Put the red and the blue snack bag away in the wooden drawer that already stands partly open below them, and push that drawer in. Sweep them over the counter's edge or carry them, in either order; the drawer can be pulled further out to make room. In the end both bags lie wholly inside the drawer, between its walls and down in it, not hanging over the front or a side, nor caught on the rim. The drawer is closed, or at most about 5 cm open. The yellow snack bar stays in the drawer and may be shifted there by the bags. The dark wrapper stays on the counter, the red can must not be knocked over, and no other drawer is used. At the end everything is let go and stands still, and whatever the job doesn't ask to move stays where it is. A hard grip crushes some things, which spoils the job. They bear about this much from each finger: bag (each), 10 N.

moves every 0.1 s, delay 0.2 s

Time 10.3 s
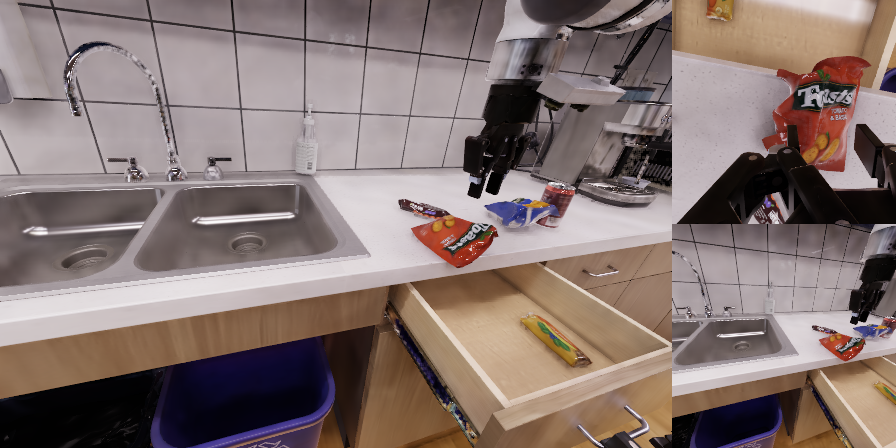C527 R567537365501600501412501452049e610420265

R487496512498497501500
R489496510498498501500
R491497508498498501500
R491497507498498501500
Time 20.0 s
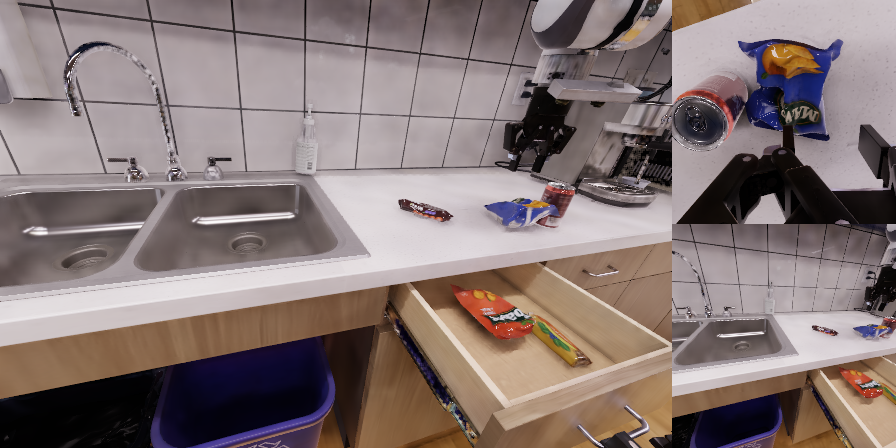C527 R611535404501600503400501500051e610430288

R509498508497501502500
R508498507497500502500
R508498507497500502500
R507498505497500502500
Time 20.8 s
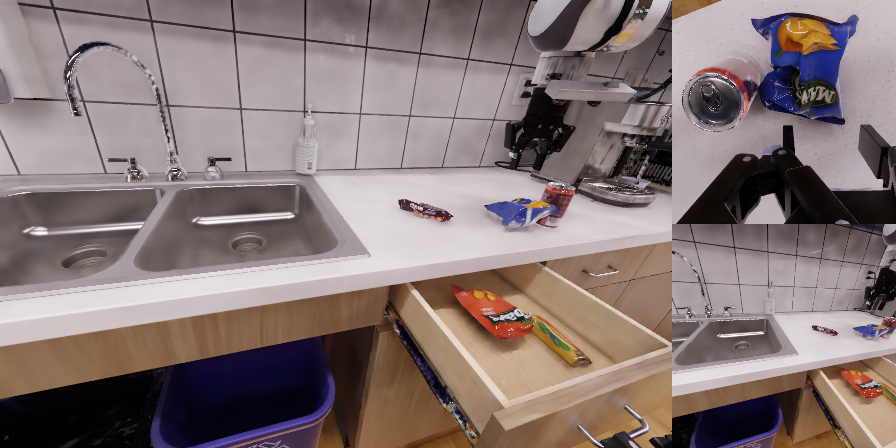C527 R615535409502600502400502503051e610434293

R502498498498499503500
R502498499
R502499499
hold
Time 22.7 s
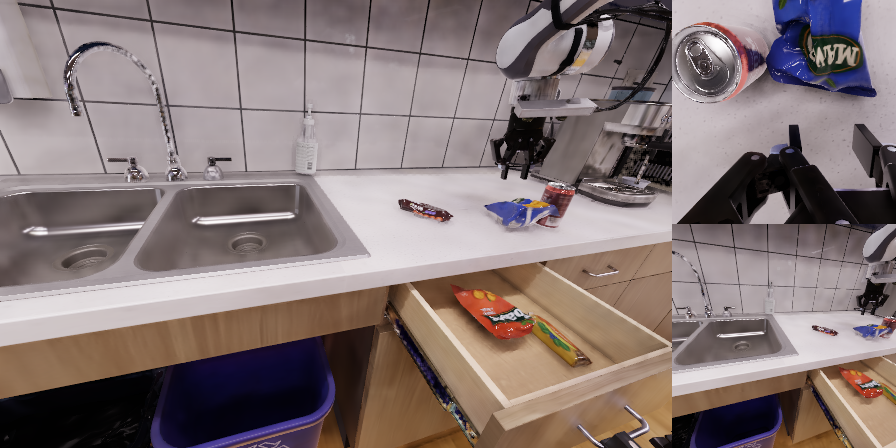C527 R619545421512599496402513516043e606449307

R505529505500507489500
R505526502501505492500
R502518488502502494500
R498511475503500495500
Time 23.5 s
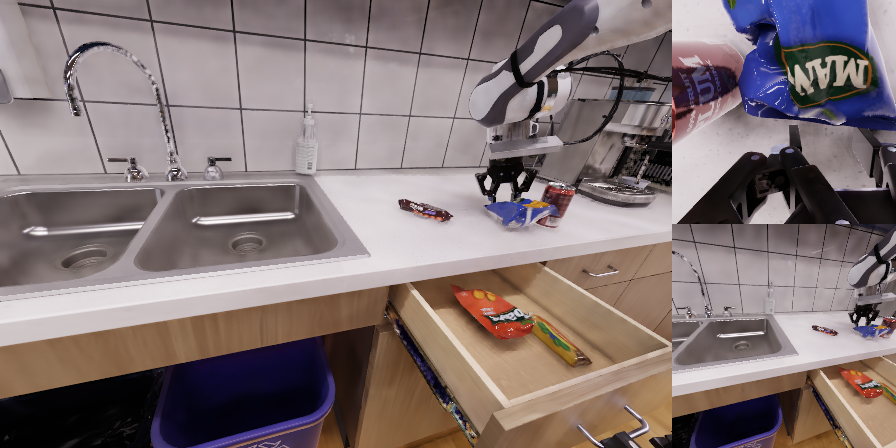C527 R618564419523597492405524522043e601457311

R492490451503497498500
R492491447503496499500
R494492452503497499500
R494492448503497499500
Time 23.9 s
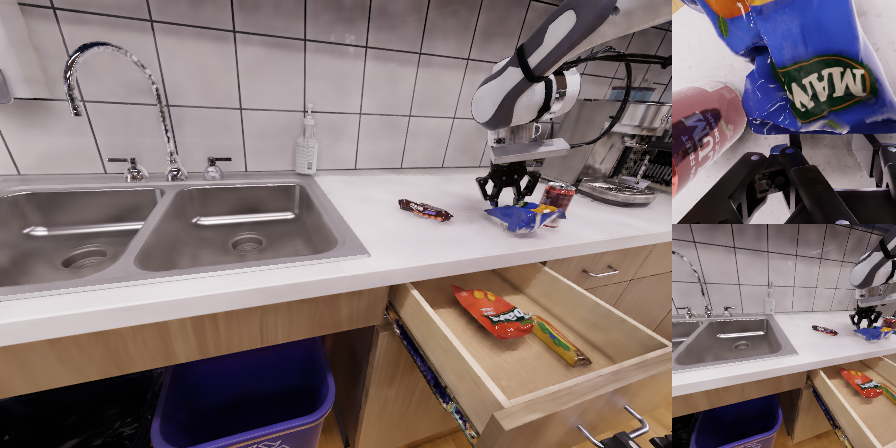C527 R615564410524597493405525518043e599450306

R495492445503496499500
R496493451503497499500
R495493448503496499500
R494493446503496499500
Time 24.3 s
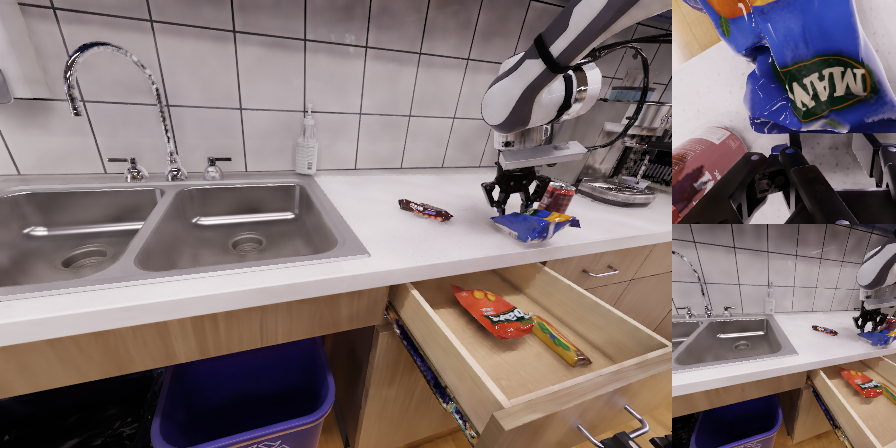C527 R613564398525597494404526514043e598441298

R495493452503497499500
R493490449504497500500
R492488447504496501500
R493488453504497501500
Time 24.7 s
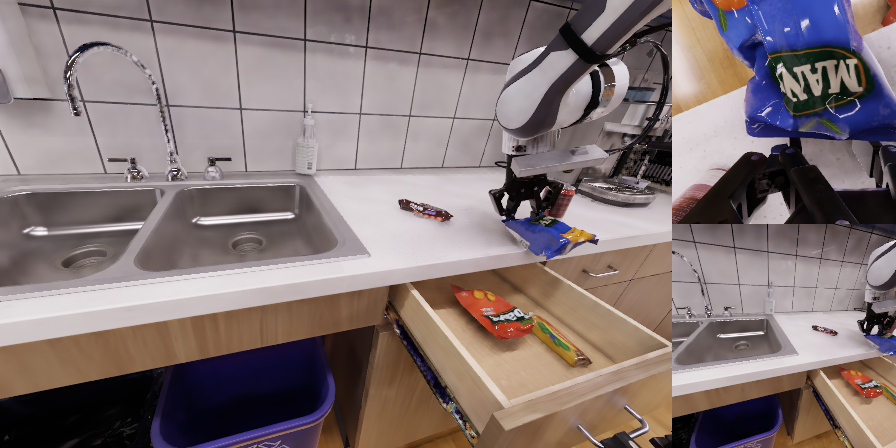C527 R611563387526596494404527510043e599435291

R489478447503493505500
R485468442503489509500
R481458434503485512500
R479452427502482514500
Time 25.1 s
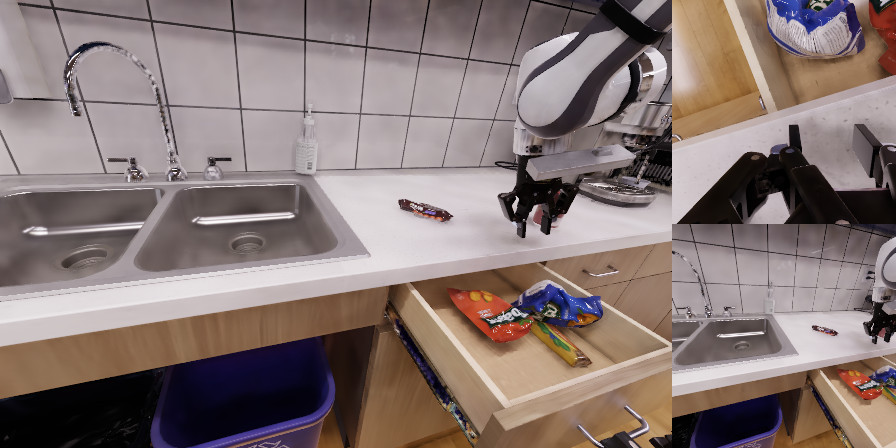C527 R609561376525597495403526505043e603428282

R483462440502485512500
R482462437502485512500
R481462433501483512500
R478458426500481513500
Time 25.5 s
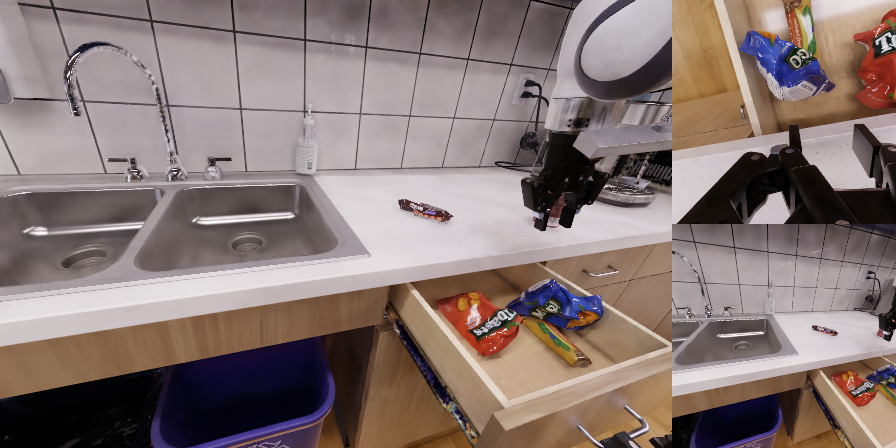C527 R605549362515599499401515493043e614420265

R482467440501485510500
R482465438501485511500
R487477453502489507500
R491487465502492505500
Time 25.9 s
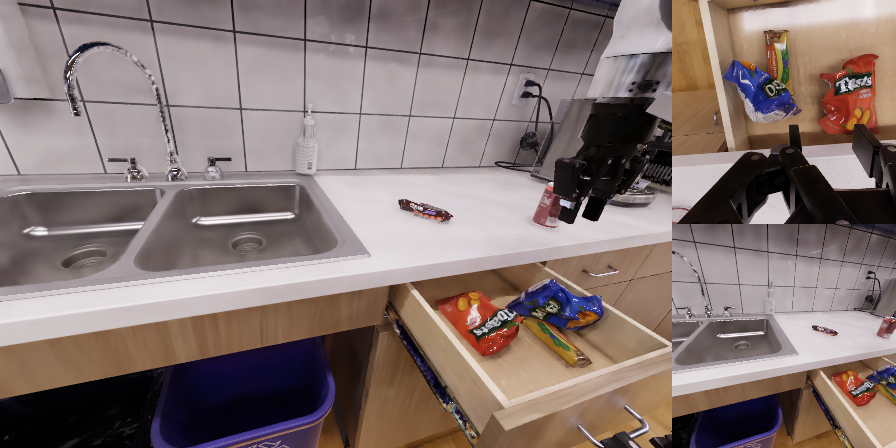C527 R600539347505600499402505479043e627417248

R494495477502495502500
R497501484501496501500
R498503488501497500500
R498503489
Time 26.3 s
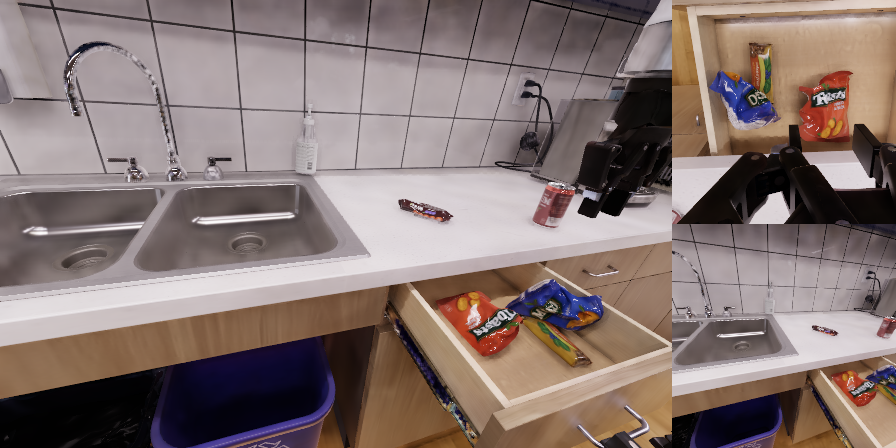C527 R598534340499600500404499474043e634418238

R498501491
R498500494
R499499498
hold
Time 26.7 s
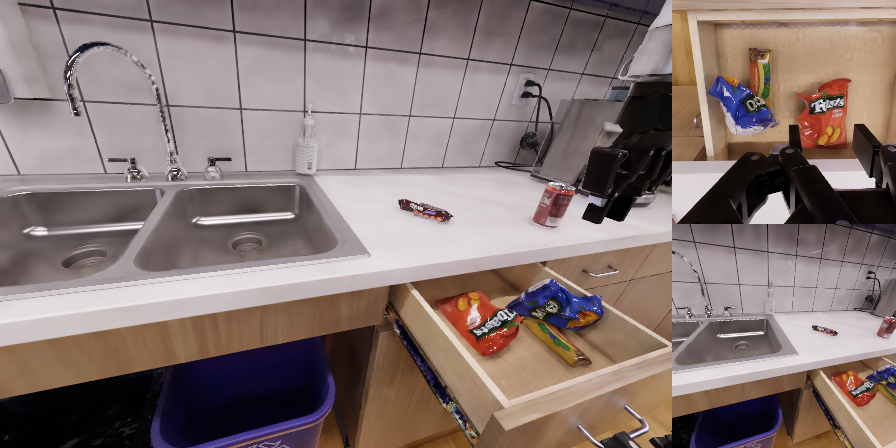C527 R598535337500600499404500471043e636418237

R499500502
R500501503
R500501503
R500501503
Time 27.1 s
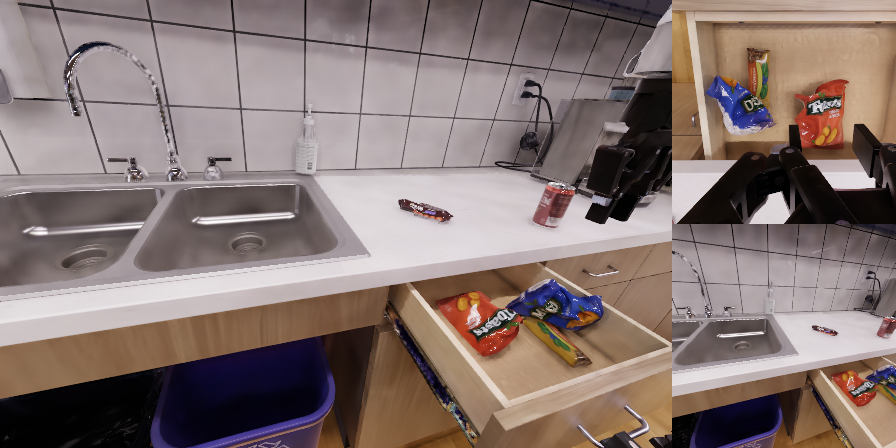C527 R597534336500600500405500470043e637418235

R500502503
R500502502
R500502502
R500502501
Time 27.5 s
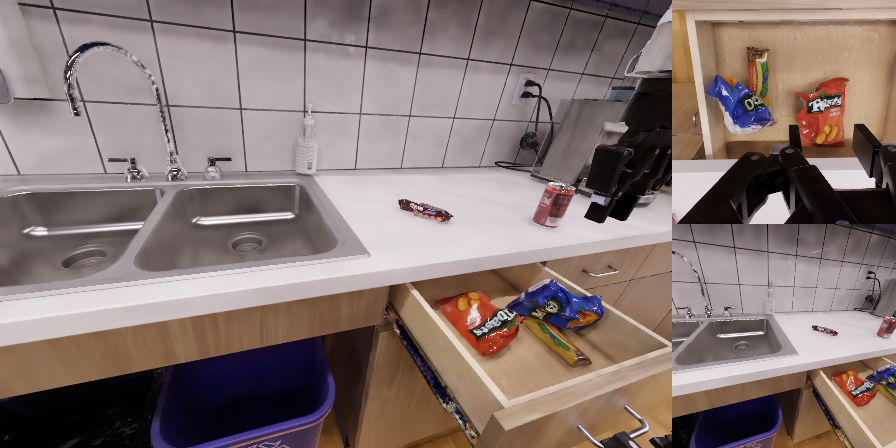C527 R597534337499600501404499471043e637418235

hold
hold
hold
hold
hold
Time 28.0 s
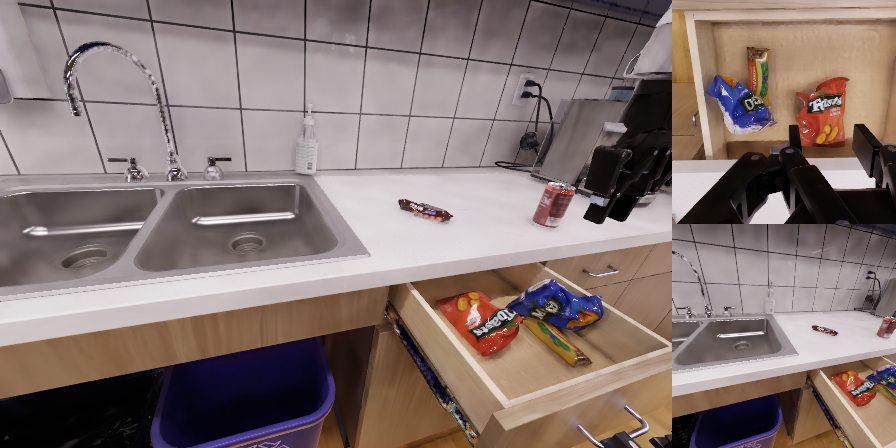C527 R597534337499600501404500471043e637418235

hold
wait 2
R510509500499500499485
R521520500498500499485
R530530499498500499488
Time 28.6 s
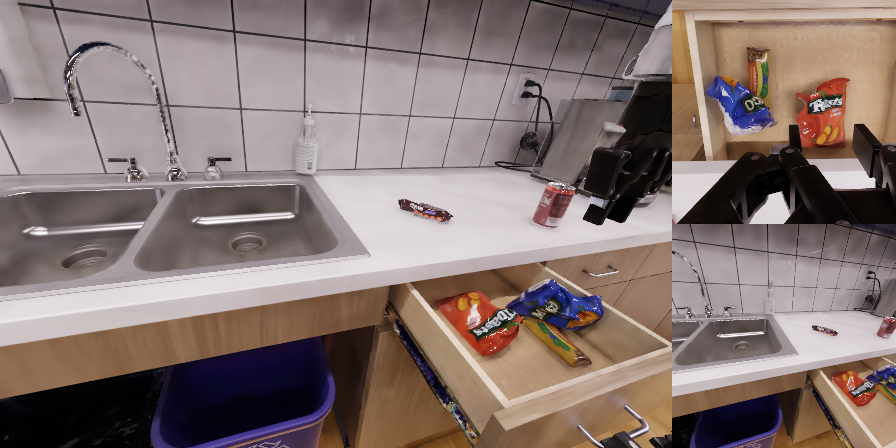C527 R598535337500600500404500471042e636418236

R528529498
R530531497498498500488
R532532496498498500488
R535534496497498500490
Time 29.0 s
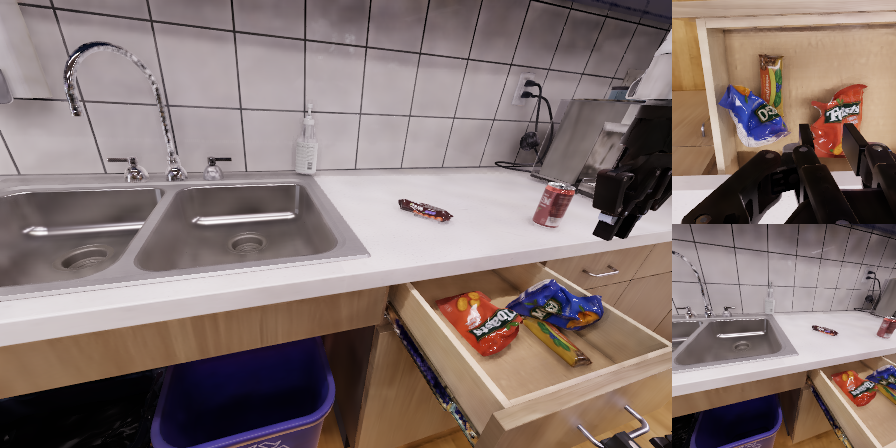C527 R604542337501600499404500473027e635418239

R530529496498498500500
R529531497498497500486
R529534497498497499486
R531538496497497499487
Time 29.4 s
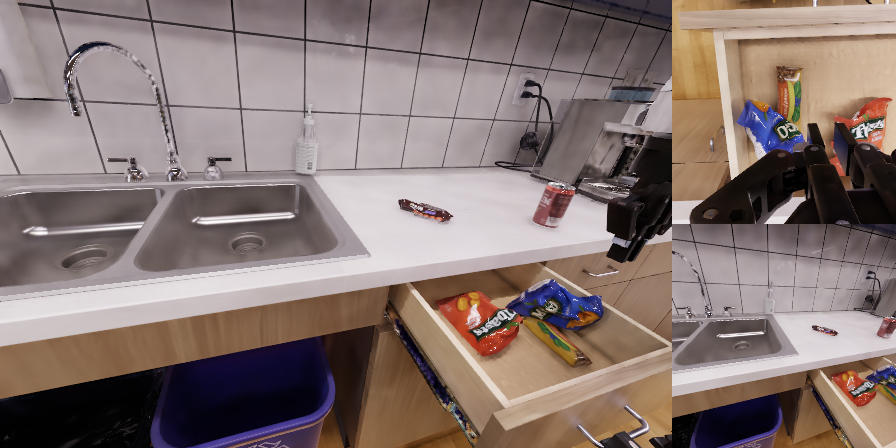C527 R613550337501600497404500473016e633417244

R525531496497498500500
R522535497499498501500
R519539498502499502500
R515533497502499502500
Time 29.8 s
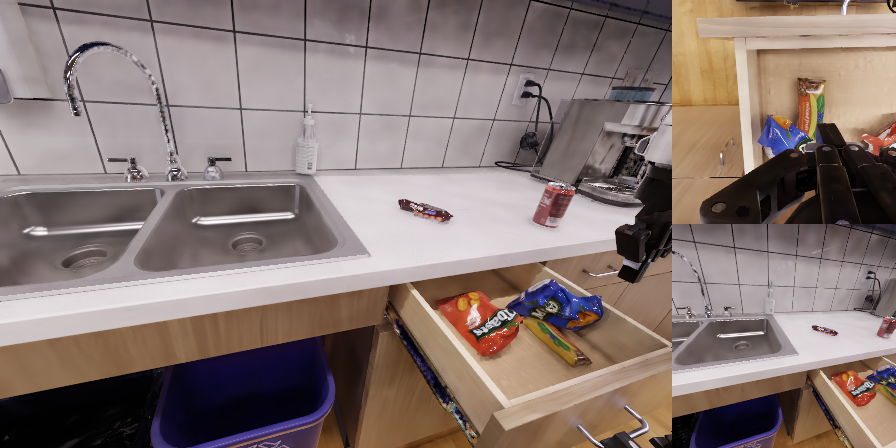C527 R620559336503600495404501472002e629417251

R512538496503499502490
R509542497505499503497
R506535498504498502498
R507540497504498500500
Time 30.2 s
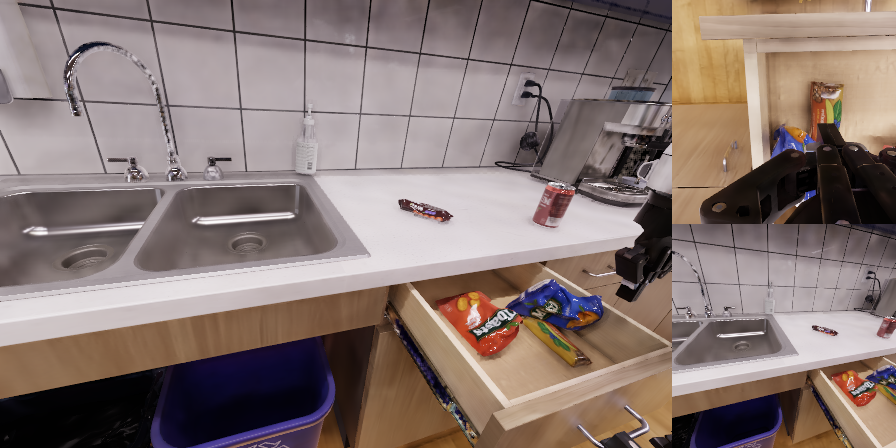C527 R624569337500600499404500473001e623418260

R505543498505498500500
R503536498504498501500
R505537502505498500500e486522547
R504535510506498501500
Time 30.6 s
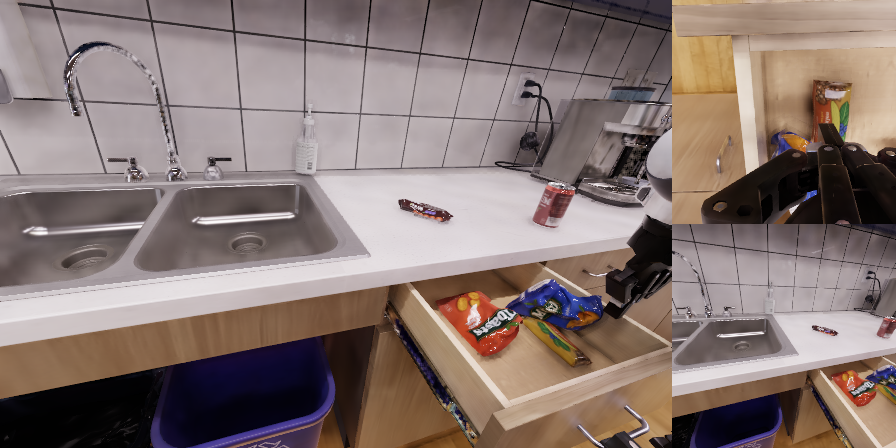C527 R624579337498600505404499473000e615421271

R500525521506499502500
R496516529506499502500
R494507535506499502500
R492502537506499502500
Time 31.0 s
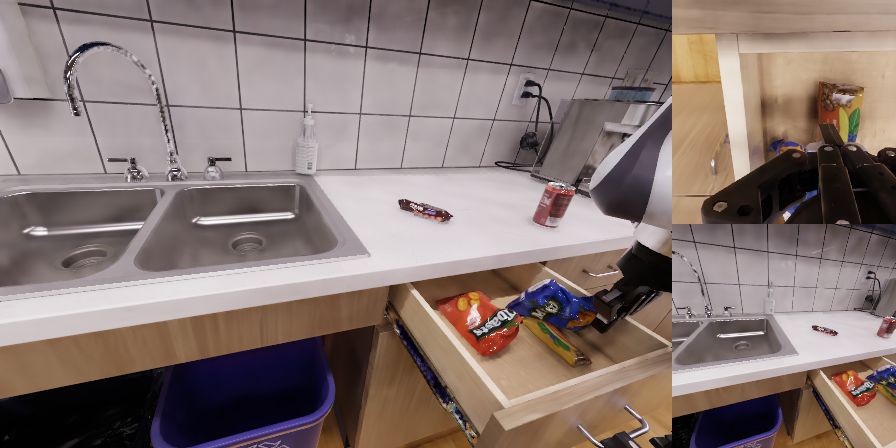C527 R623588339497599510404500472000e611427283

R491500537506500503500
R492500536506500503500
R492500535507500502500
R493501535507500502500
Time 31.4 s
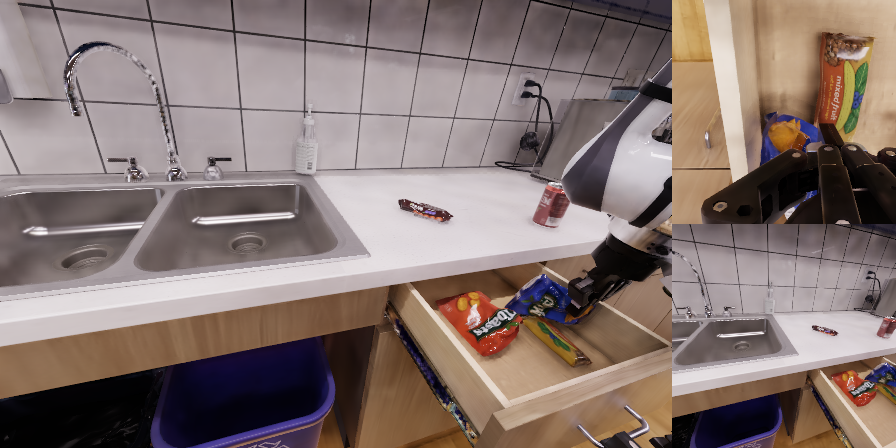C527 R619588349495599516404500471000e612430288

R495488524504500501500
R497475514500500500500
R497456498497500499500
R493457489496501501500
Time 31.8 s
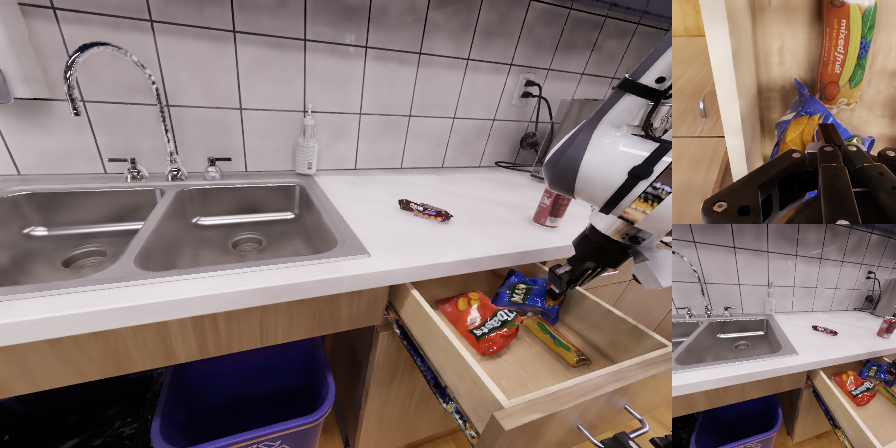C527 R617587359494598521404501471000e612431289

R487444473494501502500
R480438458491502503500
R476432448489502502500e559463405
R477445451491502503500e556471420
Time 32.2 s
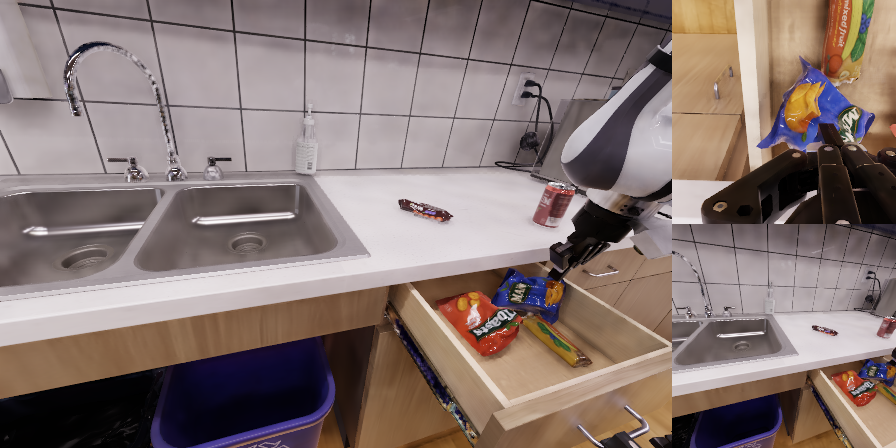C527 R617576361499598519405505469000e609426279

R472442445490503503500e563478414
R469439441490503502500
R475453454493502503500
R473451454493501502500
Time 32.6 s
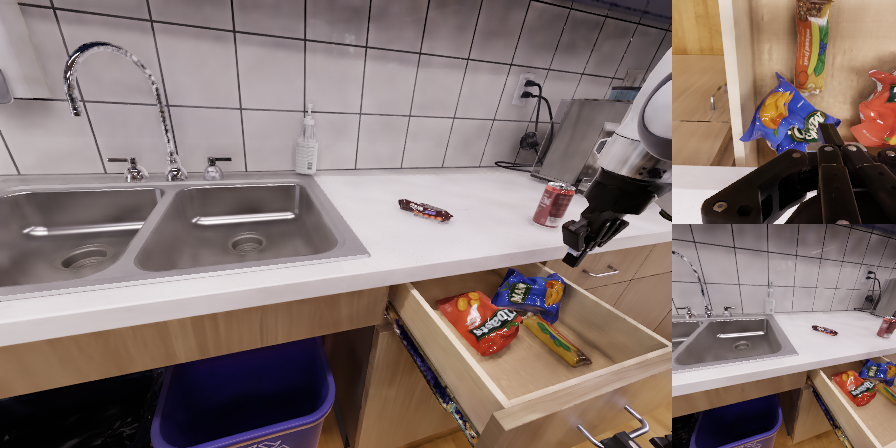C527 R611562352501599510405504470000e619419262

R472450451492501501500
R478461460493501500500
R487472472496501500500
R497485482
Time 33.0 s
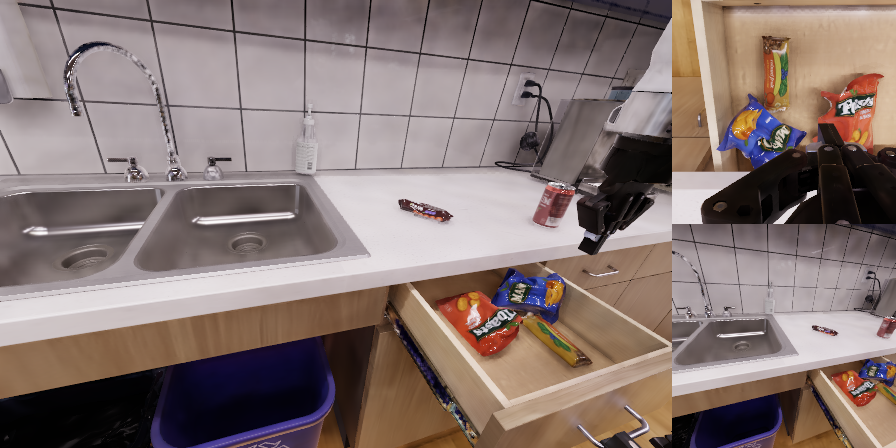C527 R603549341500600503404501471000e630417246

R502494486
R502497488
R502498489
R502497491
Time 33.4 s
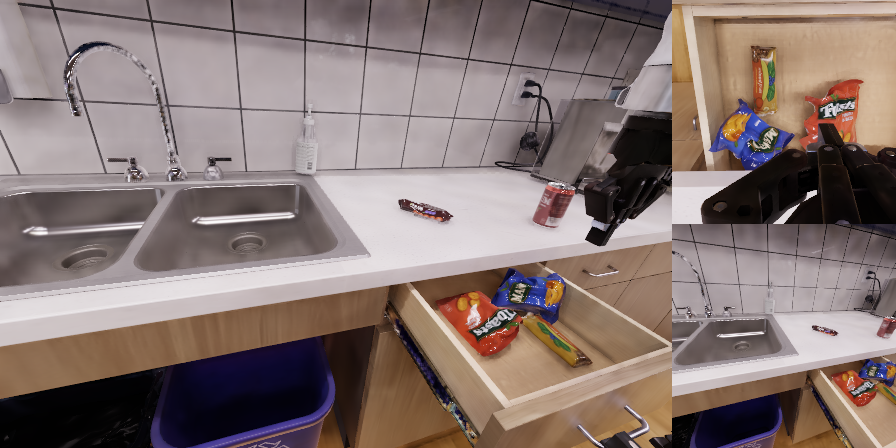C527 R600544338500600502404500471000e633417240

R502496494
R502497497
R501498499
hold
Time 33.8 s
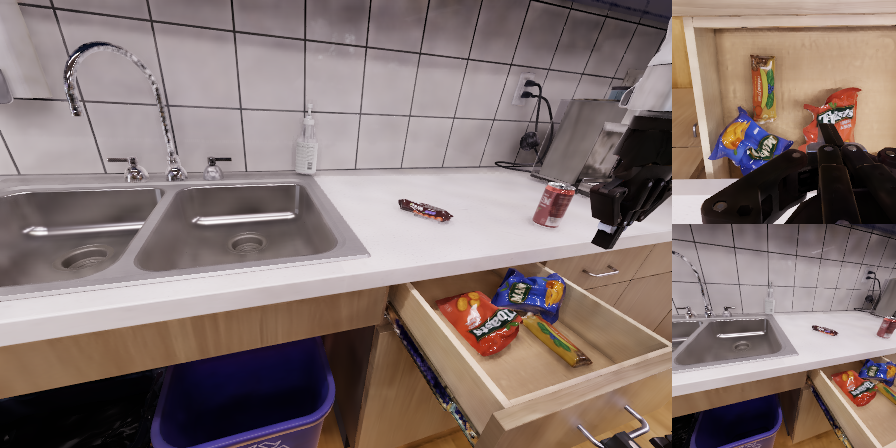C527 R600543335500600500404500471000e634417239

hold
hold
hold
hold
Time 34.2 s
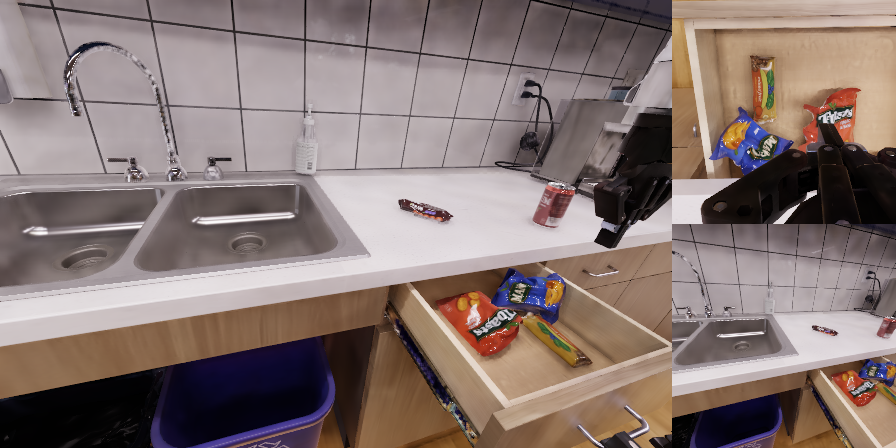C527 R601543335500600500404500472000e635418238

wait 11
R500499502
R500499502
R510509508502497498500
R520519513503494495500
R529528518504492492500
R526527515503493493500
R528530516502492493500
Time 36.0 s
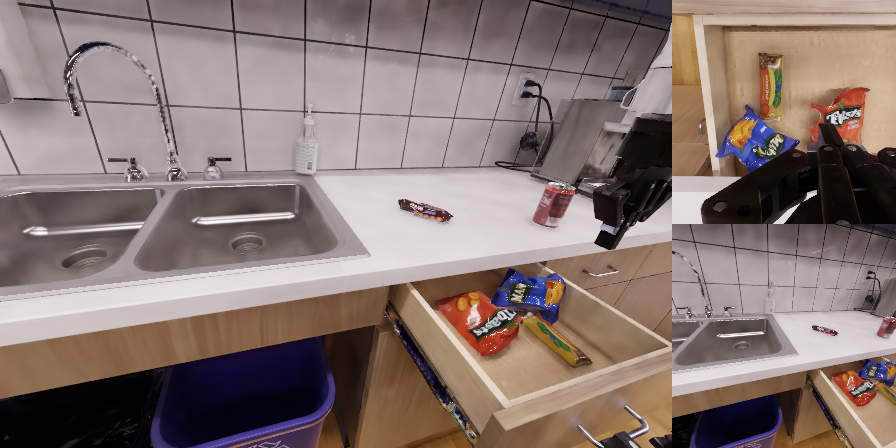C527 R603545337503600502405504470000e633417240

R529530517503491493500
R533532521504490492500
R527526517503492493500
R526530517503491493500
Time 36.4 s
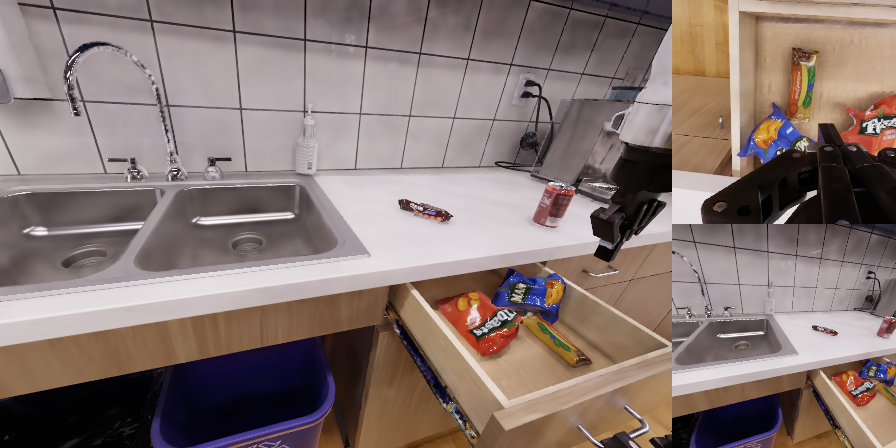C527 R611553341511599505408513464000e628417248

R525533518504491492500
R525534518504491491500
R522539515504494494500
R518542514503497498500
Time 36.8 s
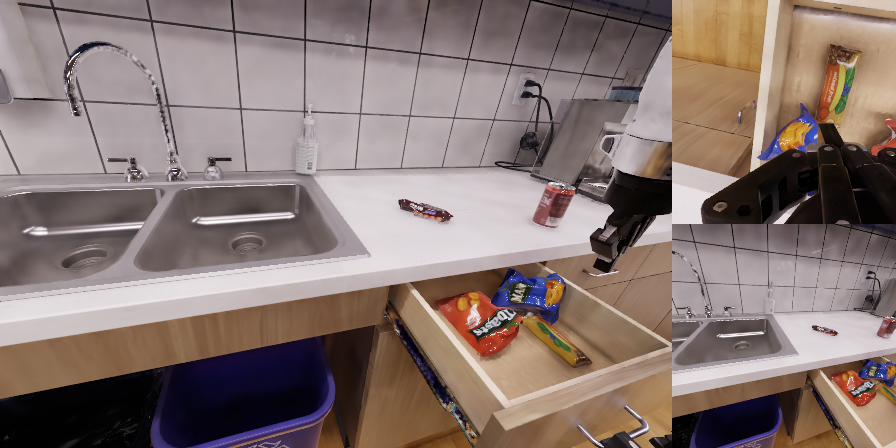C527 R619561345519598510413521456000e623417257

R513545511503499500500
R510547510503500501500
R507549508504500501500
R505549507504500501500
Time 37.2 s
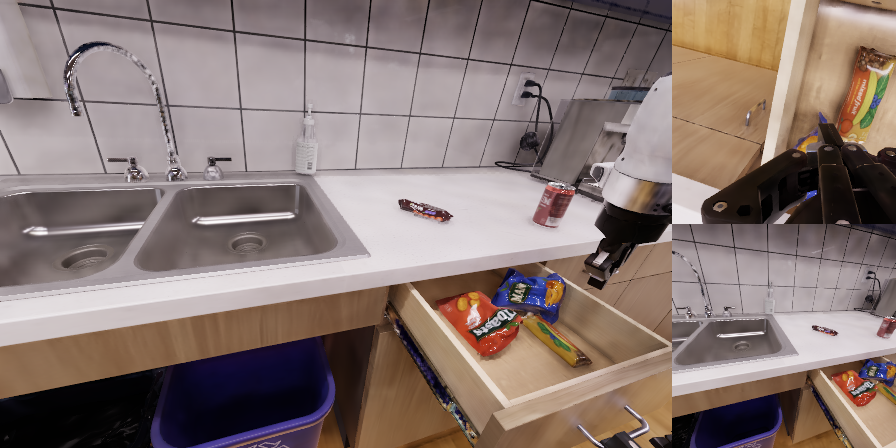C527 R624573348521597513415525453000e616421271

R504547508504500501500
R501544509504500501500
R496531516503500501500
R492520521503500501500
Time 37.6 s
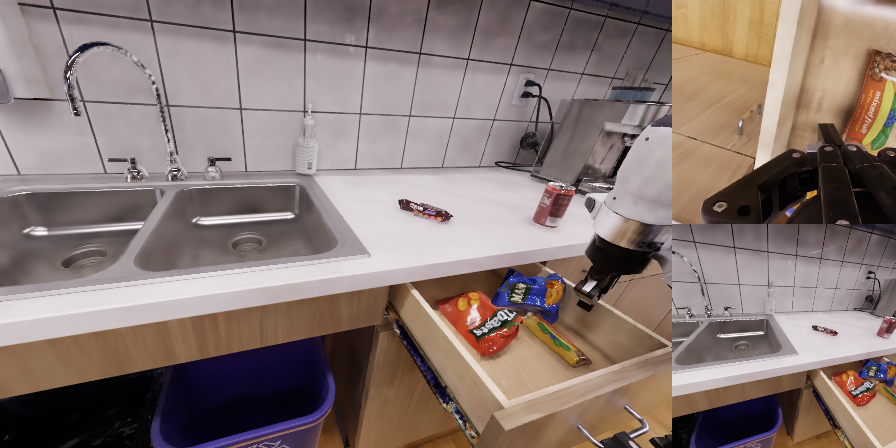C527 R625586349520597516415525454000e609428285

R485508524504500501500
R479501523504501502500
R475498520504501502500
R472497517503502502500
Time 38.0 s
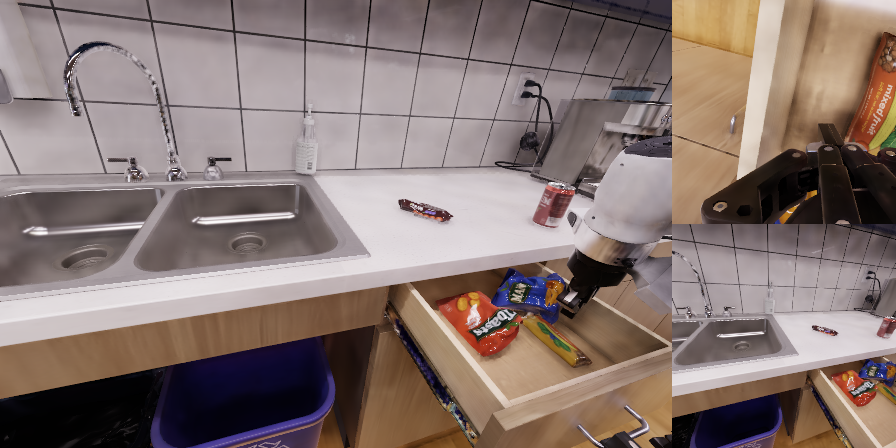C527 R623593353520596518415526454000e603435293

R472496516503502502500
R473496515503502501500
R482481505500504502500
R491467496498506503500
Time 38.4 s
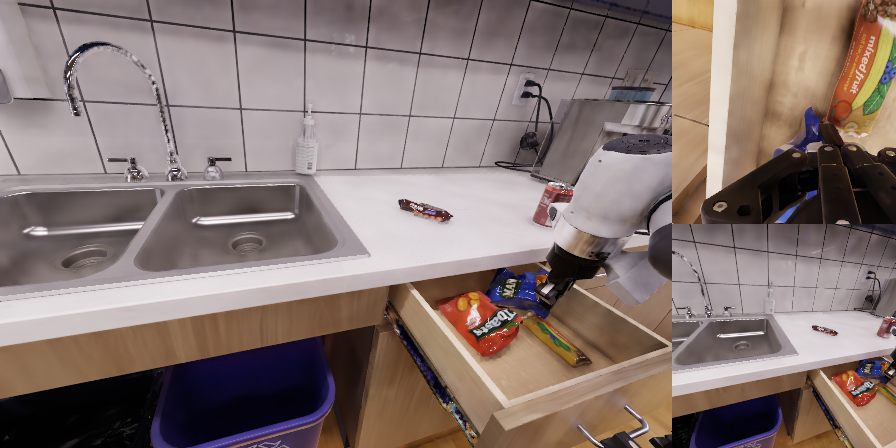C527 R615593358517596521415525454000e602436293

R497445484495507506500
R503425475494507507500
R506433475496505506500
R501430463495504507500
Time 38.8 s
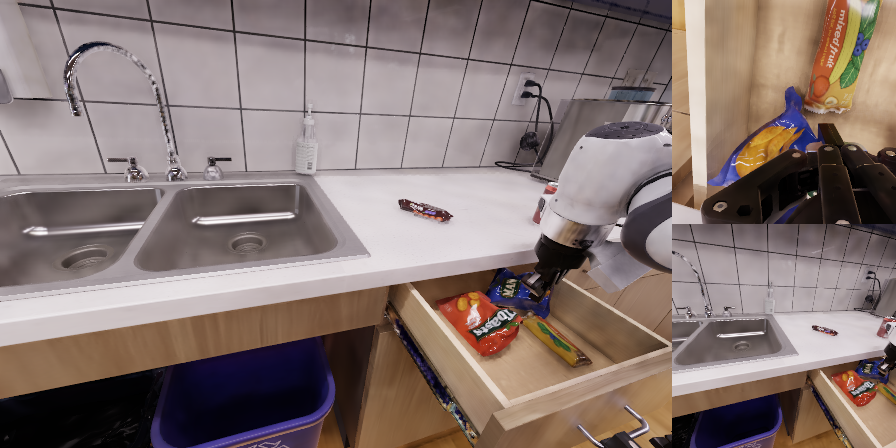C527 R610588359516597517412522458000e606432289

R494431453493505508500
R485430445492506509500
R487445455494504507500
R486444453495504507500
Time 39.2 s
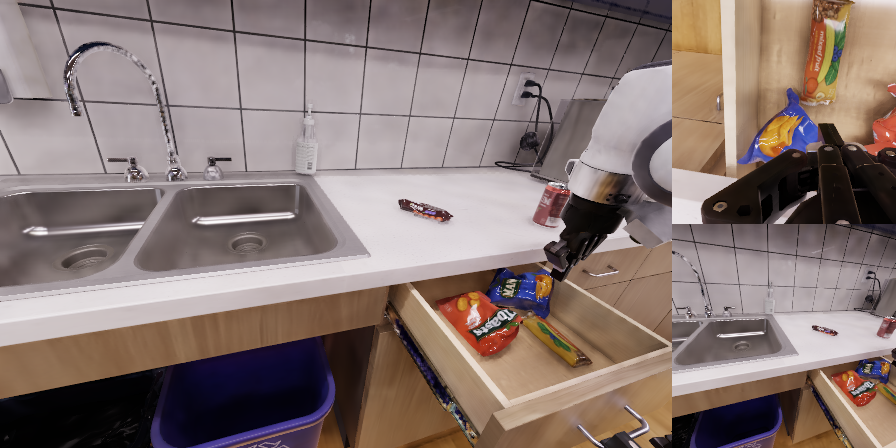C527 R610570353511599510408514464000e616421271

R484443449494504508500
R480438445493505510500
R482450456496503508500
R487467468498501506500
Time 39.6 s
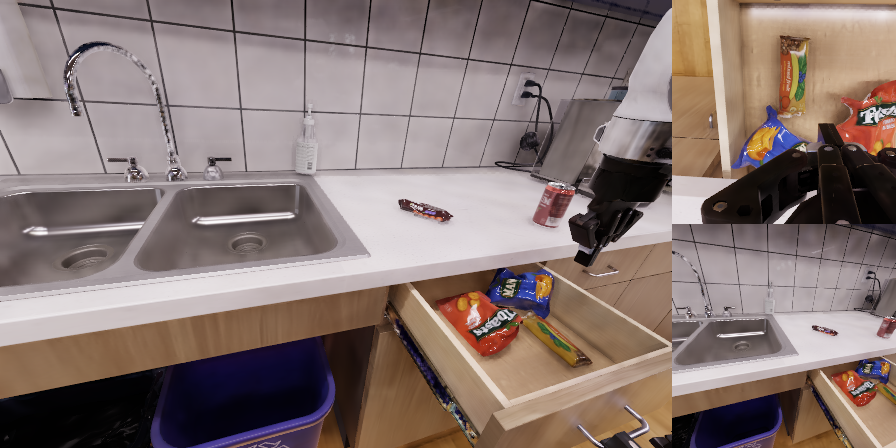C527 R606555343506600503405507469000e620417251

R493484478500500505500
R495496484499500504500
R496499488499500503500
R496499490499499503500
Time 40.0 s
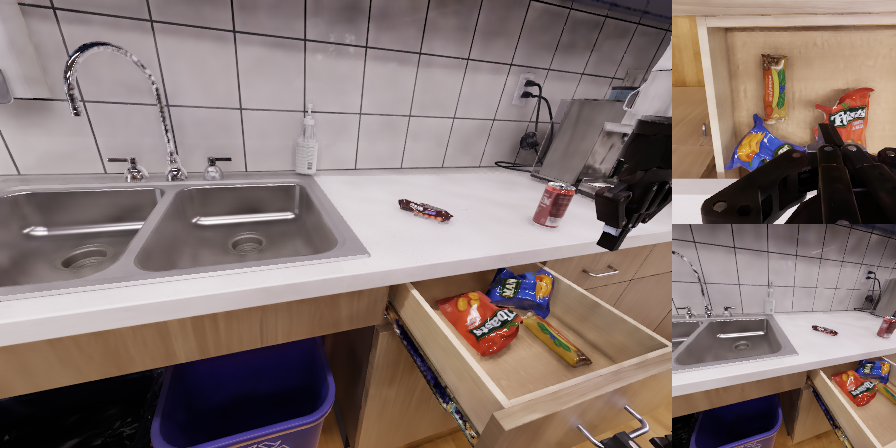C527 R604545336502600501404503472000e624416237

R497498492
R498497494
R499497497
R500498499
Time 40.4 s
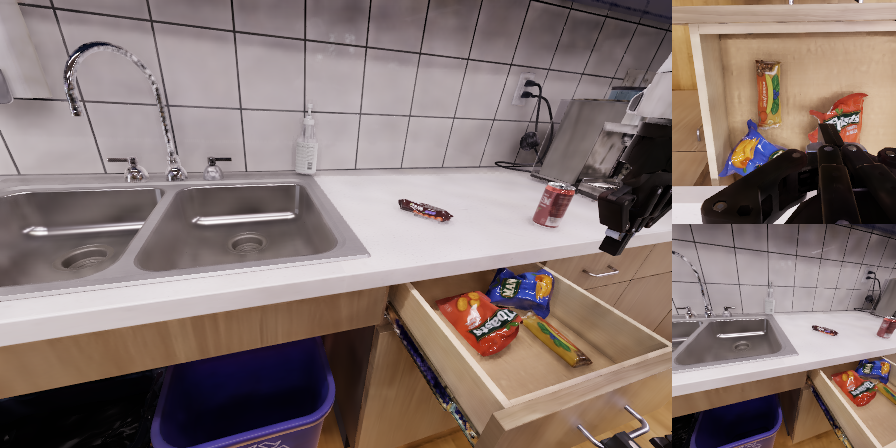C527 R603545334501600500404501471000e625416236

hold
hold
hold
hold
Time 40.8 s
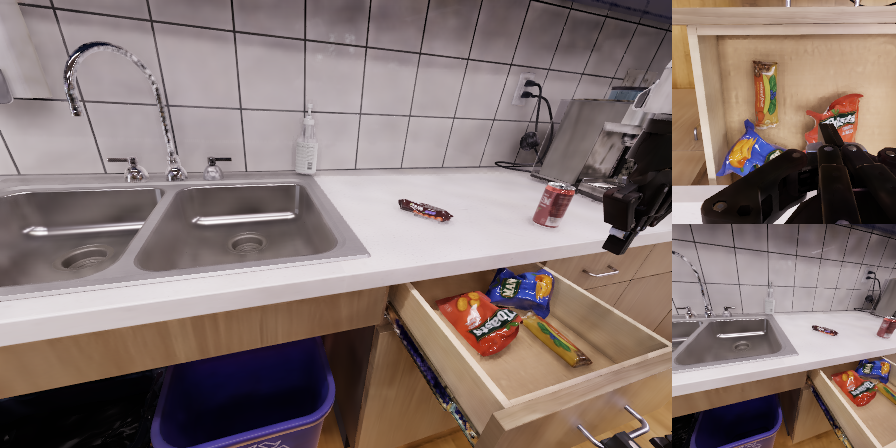C527 R602544333499600501404500471000e625417234

R509510509502501496500
R519518518505501493500
R528527527508501490500
R524525525507502492500
R525528526507502491500
R525530529508502490500
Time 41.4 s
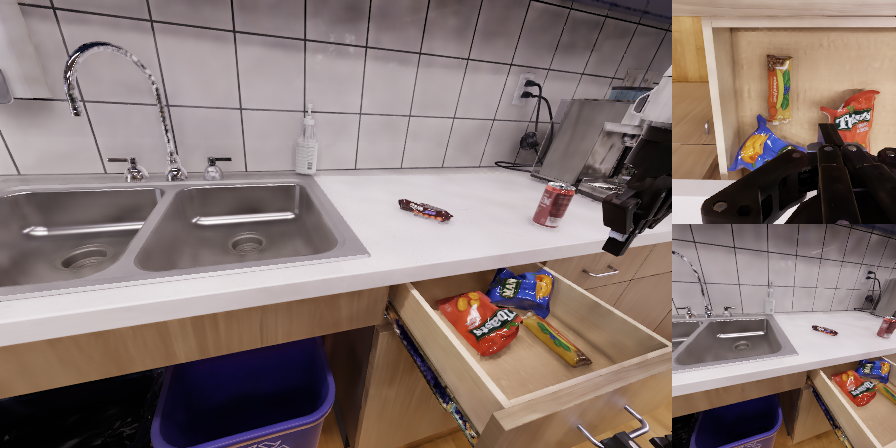C527 R607547336504600505405505470000e624416237

R529532534510503489500
R520527527508502492500
R518530527508502492500
R518532530509502491500
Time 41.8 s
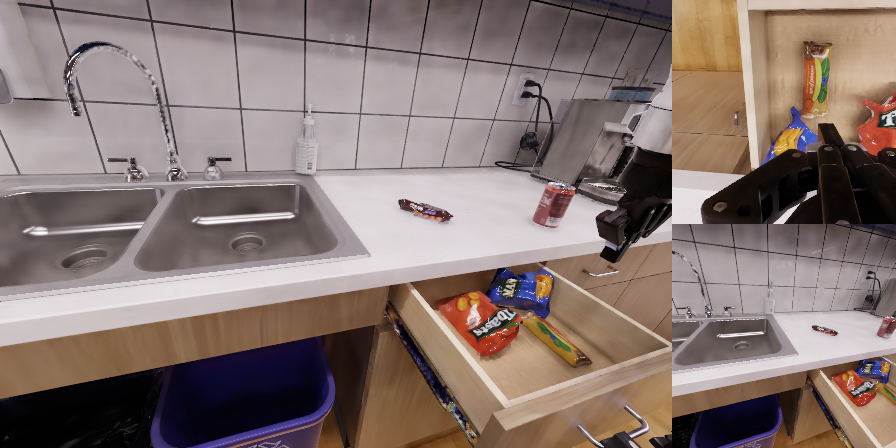C527 R615554342513598512405516472000e622416246

R519534533511502491500
R516541531509502494500
R511546528507502497500
R506550524504501500500
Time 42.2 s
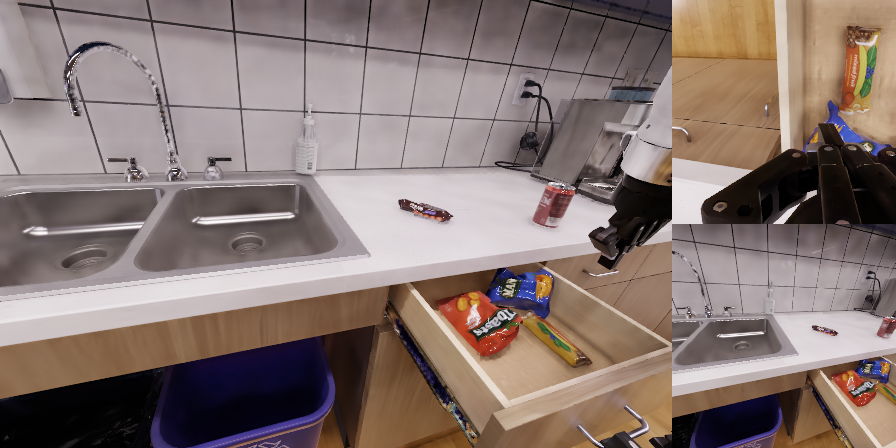C527 R622560348524595520407528475000e621417256

R502553521503501502500
R499555517503500504500
R496556514502500504500
R494557511502500505500
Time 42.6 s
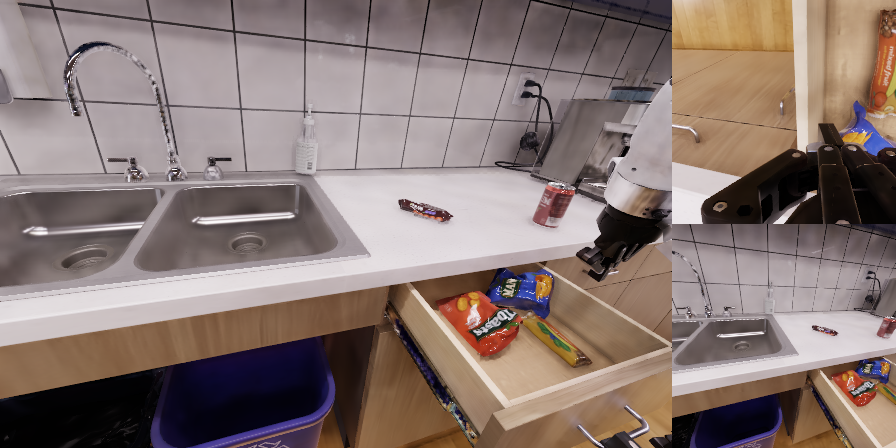C527 R627571353528593524408533477000e621421271

R491558510502500505500
R487550513501500505500
R485543516501500505500
R482531520500499505500
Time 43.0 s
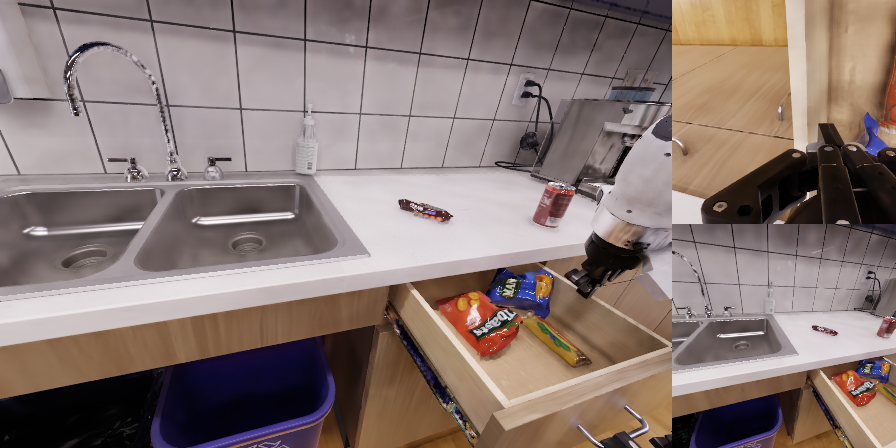C527 R629583355528592527408534479000e621428285

R480523522501499505500
R476517521502499506500
R472514518503500506500
R469513514503499506500
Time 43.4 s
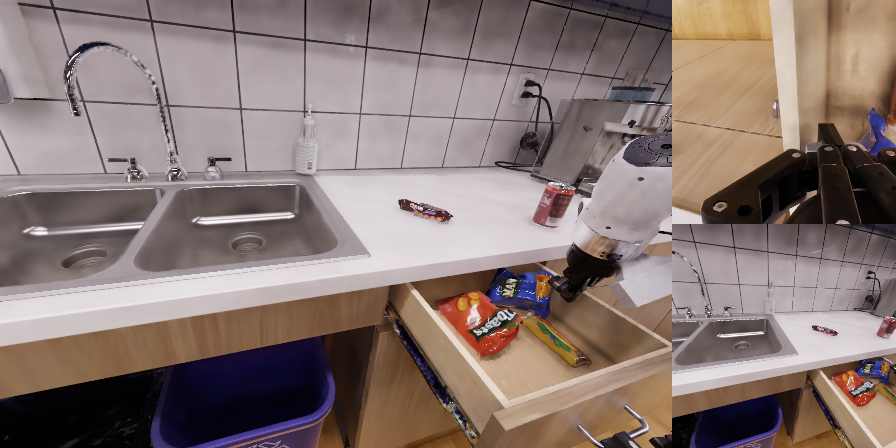C527 R628590361528592529408534479000e619434294

R469513510503499506500
R472513507502499506500
R478513503501499505500
R481513502501499505500
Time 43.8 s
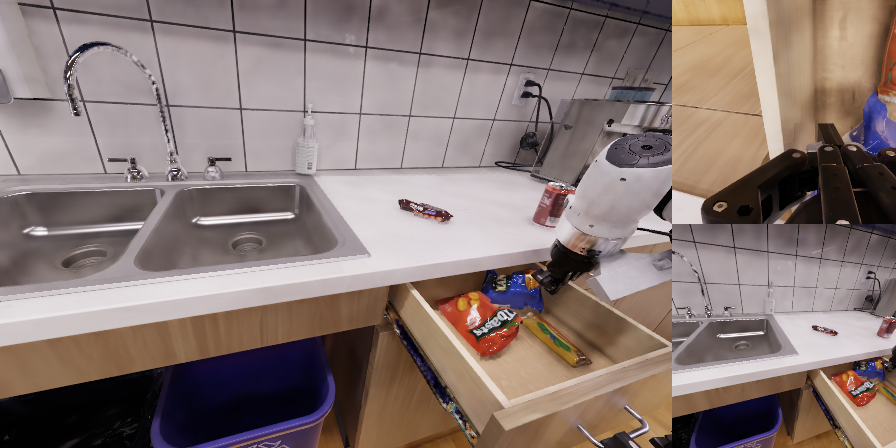C527 R623590367526591533408534481000e617435296

R482512501501500505500
R481512502501500505500
R480512502501500504500
R479512502501499504500
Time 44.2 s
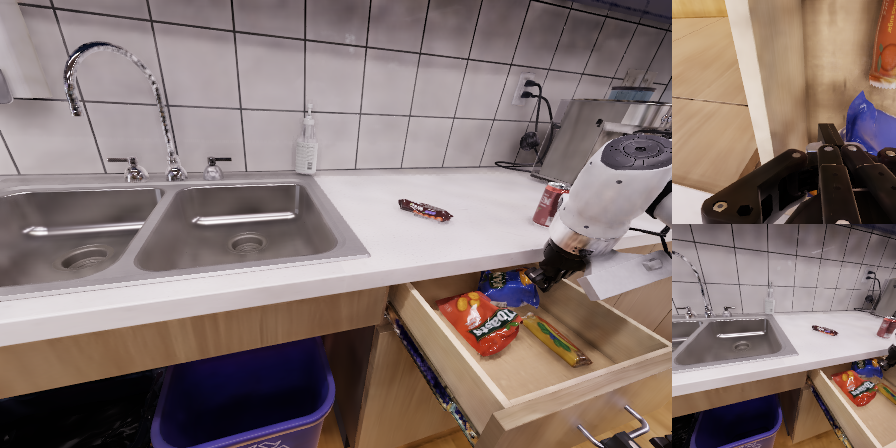C527 R620590369525590535407533481000e617436296

R482513500500499504500
R485513499500499503500
R488513497499499503500
R489513496499500503500
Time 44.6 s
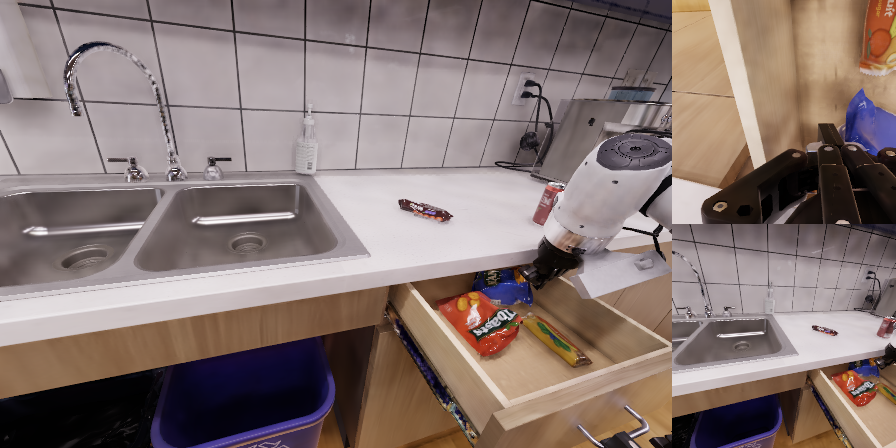C527 R618590370524590536407532482000e616436297

R489512496499500503500
R489512496499500503500
R490511496
R493509498
